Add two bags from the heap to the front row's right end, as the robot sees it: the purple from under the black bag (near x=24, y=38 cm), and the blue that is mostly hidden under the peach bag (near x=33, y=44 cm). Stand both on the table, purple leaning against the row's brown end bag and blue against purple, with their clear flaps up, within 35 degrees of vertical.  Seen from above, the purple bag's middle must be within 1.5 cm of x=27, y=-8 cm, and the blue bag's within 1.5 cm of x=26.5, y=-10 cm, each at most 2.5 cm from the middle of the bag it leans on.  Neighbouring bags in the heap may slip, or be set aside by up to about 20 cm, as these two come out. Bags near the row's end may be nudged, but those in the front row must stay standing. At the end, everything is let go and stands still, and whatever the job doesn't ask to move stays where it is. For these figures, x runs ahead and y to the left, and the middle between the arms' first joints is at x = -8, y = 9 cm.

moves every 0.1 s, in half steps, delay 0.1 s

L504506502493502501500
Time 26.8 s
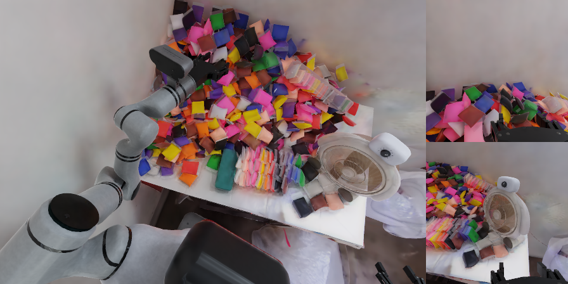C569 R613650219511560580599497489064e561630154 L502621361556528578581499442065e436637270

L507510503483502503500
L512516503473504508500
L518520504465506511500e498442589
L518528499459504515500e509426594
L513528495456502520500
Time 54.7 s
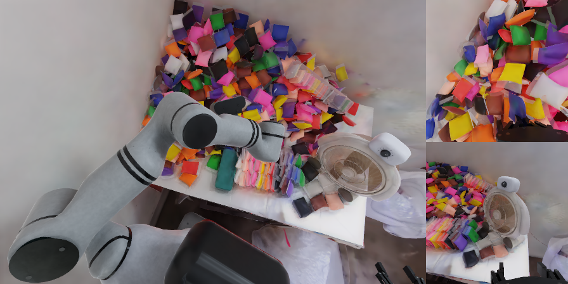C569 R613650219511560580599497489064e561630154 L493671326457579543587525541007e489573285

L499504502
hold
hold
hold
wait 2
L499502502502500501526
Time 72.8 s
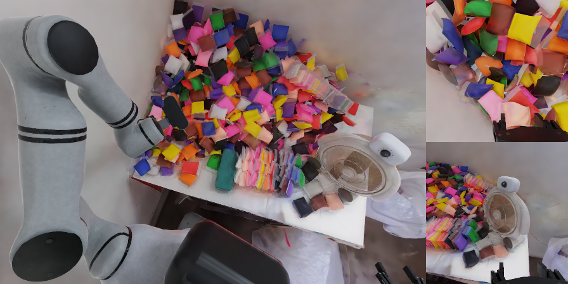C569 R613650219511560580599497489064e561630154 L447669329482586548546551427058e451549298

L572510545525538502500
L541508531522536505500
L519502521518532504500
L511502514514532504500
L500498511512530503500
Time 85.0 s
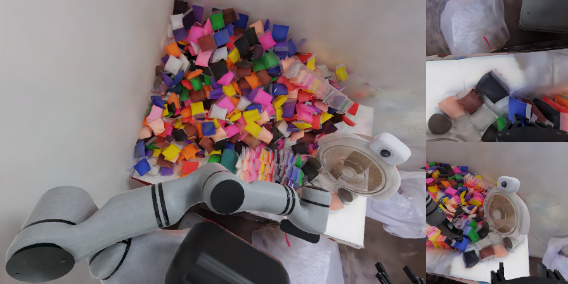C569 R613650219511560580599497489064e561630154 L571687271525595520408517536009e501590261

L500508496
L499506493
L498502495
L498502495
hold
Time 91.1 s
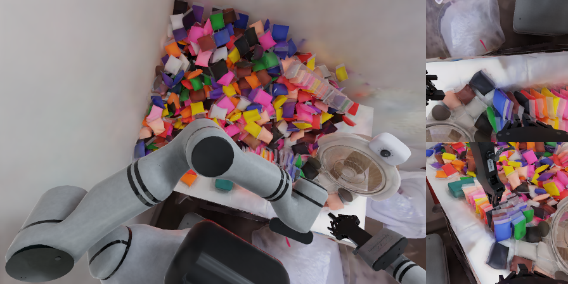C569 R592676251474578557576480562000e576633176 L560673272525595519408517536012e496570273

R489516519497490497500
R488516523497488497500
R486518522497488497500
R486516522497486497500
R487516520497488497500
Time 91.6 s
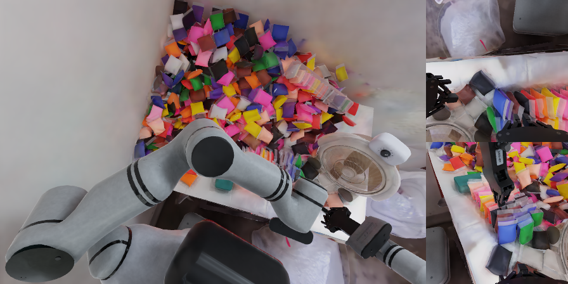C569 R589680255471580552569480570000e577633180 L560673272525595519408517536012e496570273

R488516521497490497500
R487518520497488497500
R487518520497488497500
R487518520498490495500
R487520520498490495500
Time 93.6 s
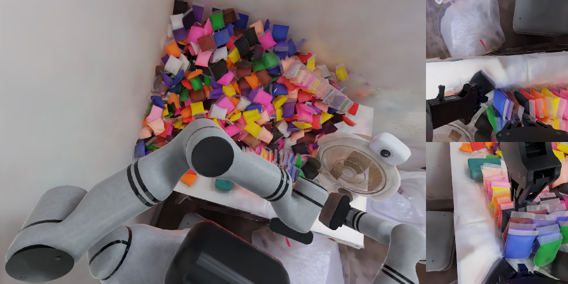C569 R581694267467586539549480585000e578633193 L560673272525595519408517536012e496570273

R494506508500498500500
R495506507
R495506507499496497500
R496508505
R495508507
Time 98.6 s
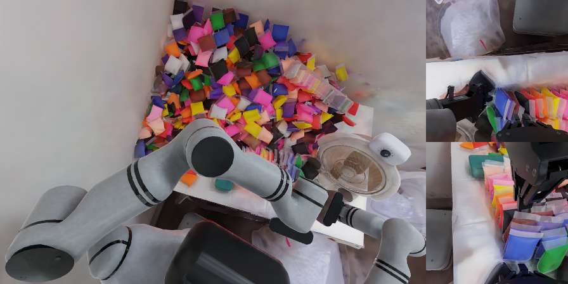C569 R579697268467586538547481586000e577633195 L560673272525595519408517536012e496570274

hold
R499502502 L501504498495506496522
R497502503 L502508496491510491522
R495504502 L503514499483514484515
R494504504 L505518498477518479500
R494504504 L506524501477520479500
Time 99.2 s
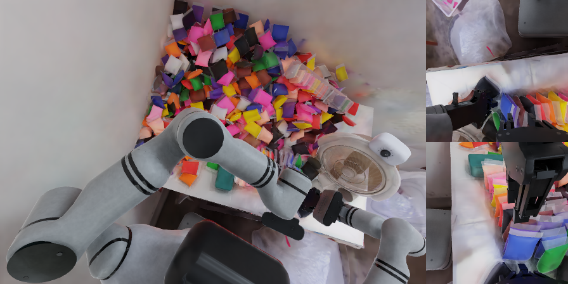C569 R579697269467587538547480586000e577633195 L561675269534594507414528543033e492572280

R494504504 L509528500477518479500
R494504504 L508530497480512485500
R494504504 L508528497484506491500
R492504503 L510526491489504495500
R492506503 L509526491493500497500
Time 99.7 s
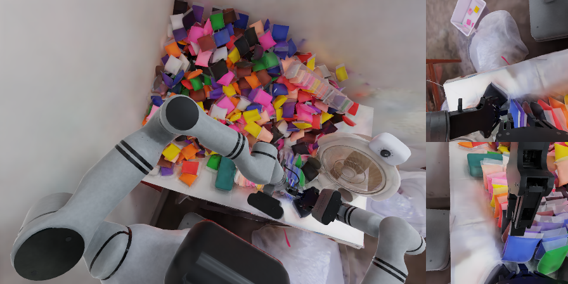C569 R578698269467587538547480586000e576633195 L564681269546588488426546549033e482582292

R494504504 L503516493
R495502502 L500506496
R496500500
R496500500
R496500500
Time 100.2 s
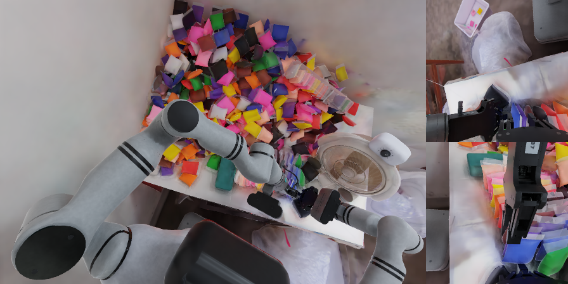C569 R578699270467587538547480586000e576634196 L565684268548587486426548547033e481586292

R496502500
hold
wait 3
L502504501
L503508499
L504510500
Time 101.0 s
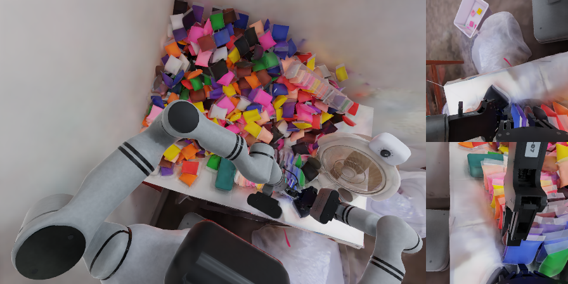C569 R577699270467586538547480586000e576634196 L565684268547587486426548548033e481586292

R499500502 L504508500
L504506500
R497500501 L504506500
R497500503 L504506500
L505506498
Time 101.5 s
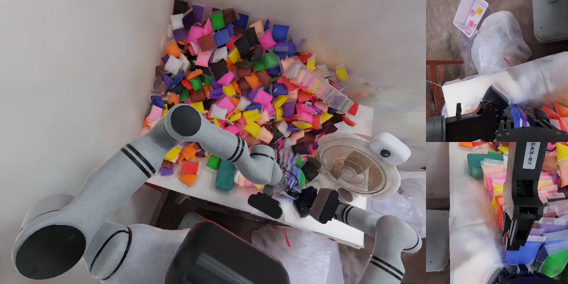C569 R577699270467587538547481586000e576634196 L566686268547587486426548548033e482588291

L505504498
R497498501 L505502498
R496498498 L508498497
R495498496 L509496495
R494500493 L511496496
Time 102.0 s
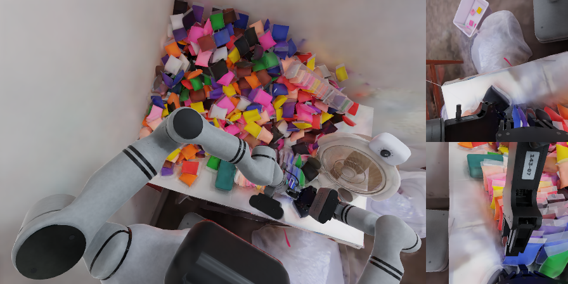C569 R577698270467586538547480586000e575634196 L567687267547587486426548547033e483589290

R496502494 L508498497
R496502494 L503498499
R497502497
R497502497
R497502497 L503498503
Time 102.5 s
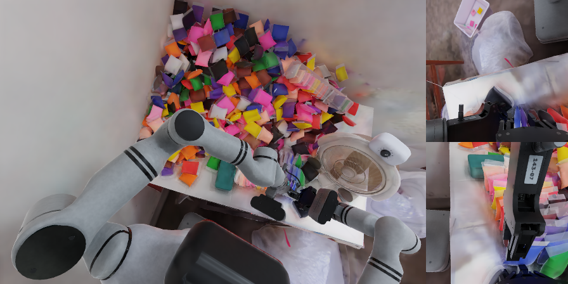C569 R577698270467586538547480586000e575634195 L567687266547587486426548547033e484590290

L503498503
hold
hold
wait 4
L497498501
R501500498 L495498502
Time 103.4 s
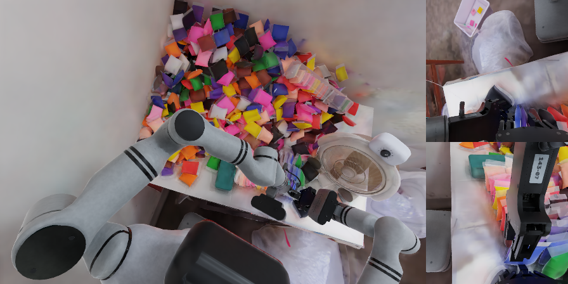C569 R576699269467587538547481586000e575634195 L568687267548587486426548547033e483590290

L489498504
R503498499 L486500507
L489498506
L491494505
R504500500 L492490503
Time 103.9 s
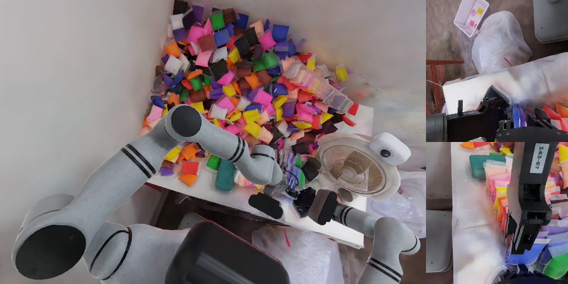C569 R576699269467586538547481586000e575634195 L566686268547587486426548547033e482588291

R504500500 L492490503
R507498499 L491486505
R507498499 L489482504
R507498499 L490482507
R505498498 L491484505
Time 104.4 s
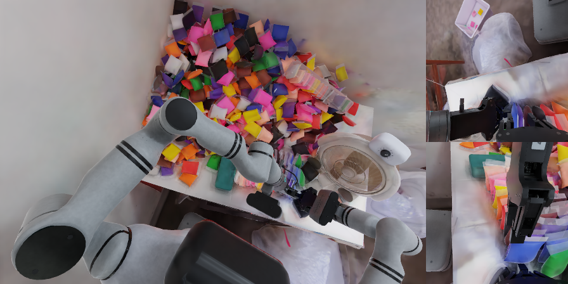C569 R577698269467586538547480586000e575634195 L564682268548587486426548547033e480585293

R504498500 L492490503
L493492501
R502498501 L492490503
R503496499 L494490504
R503496499 L494490504
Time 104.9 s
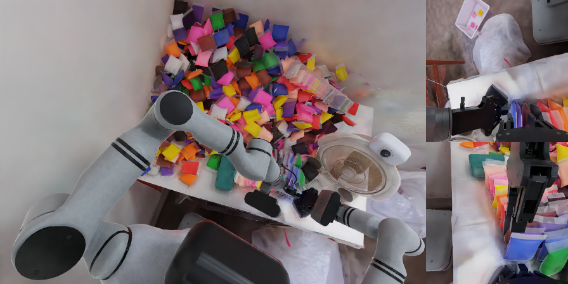C569 R578698269467586538547481586000e576634195 L562679269548587486426548547033e479582294

L493492501
R502496501 L495492502
R502496501 L495492502
L496492500
R502498501 L496492500
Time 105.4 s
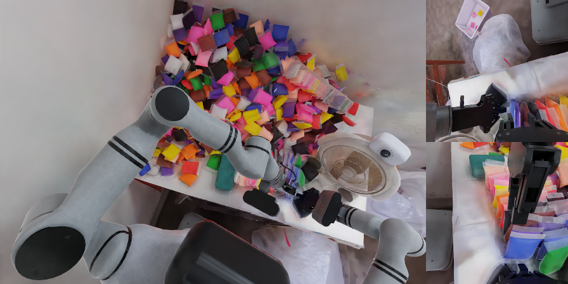C569 R578698268467587538547481586000e576634195 L561677269548587486426548547033e478580295

L495492502
R502498501 L495492502
R503498499 L496492500
L494492499
R503498499 L494492499
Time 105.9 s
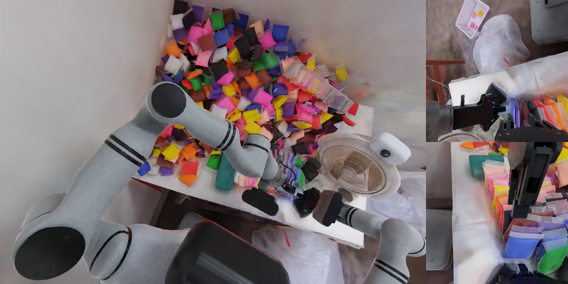C569 R578697268467586538547480586000e576633195 L560675270548587486426548547033e477578296

L496494500
L497496501
hold
hold
hold
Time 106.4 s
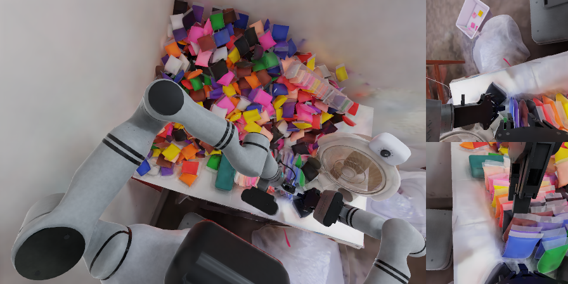C569 R579697268467587538547480586000e577633195 L559674270548587486426548547033e476577296

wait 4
R503488497
R509476495
R518456488
R523444482
R518464488
R508490497
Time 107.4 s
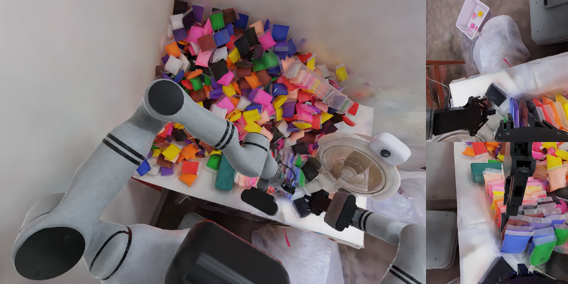C569 R582688266467586538547481586000e580631193 L559674270548587486426548547033e476577296

hold
hold
R512476483500498500540
R523452467500498500540
R537440455501500498540
R539442447498500499536
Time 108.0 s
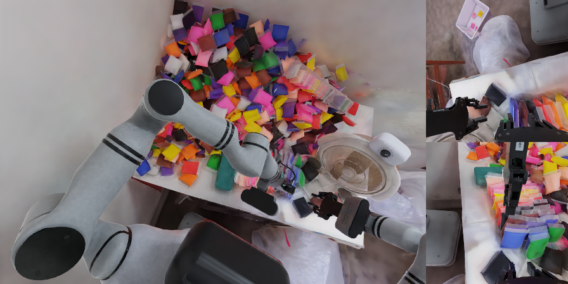C569 R586680261466586538546480586041e584628191 L559674270548587486426548547033e476577296

R534452452498500499524
R530460461498500499512
R517480477
R507494490
hold
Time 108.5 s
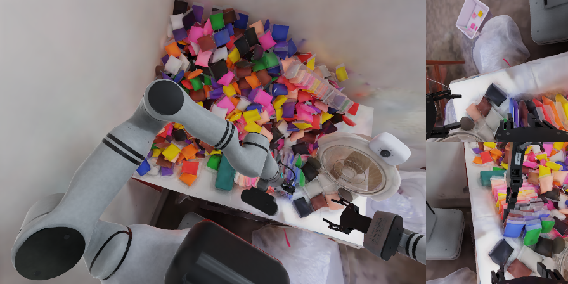C569 R592671253466587537546481587063e589623187 L559674270548587486426548547033e476577296

hold
hold
hold
hold
hold
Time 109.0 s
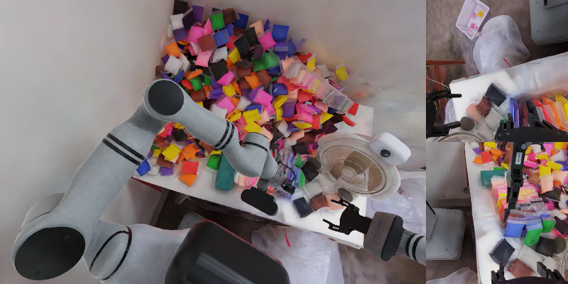C569 R592672253466587537546481587063e589623187 L559674270548587486426548547033e476577296

hold
hold
hold
hold
hold
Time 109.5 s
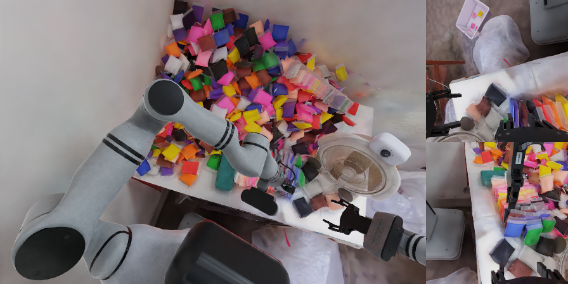C569 R592672253466587537546481587063e589623187 L559674270548587486426548547033e476577296

hold
hold
hold
hold
hold
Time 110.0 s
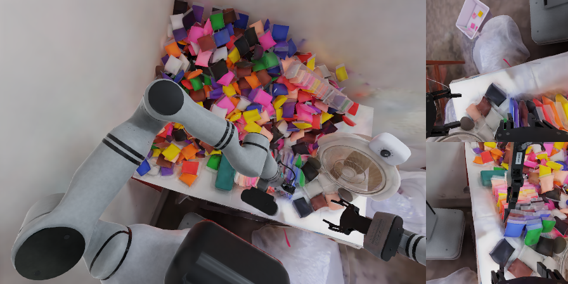C569 R592672253466587537546481587063e589623187 L559674270548587486426548547033e476577296

done
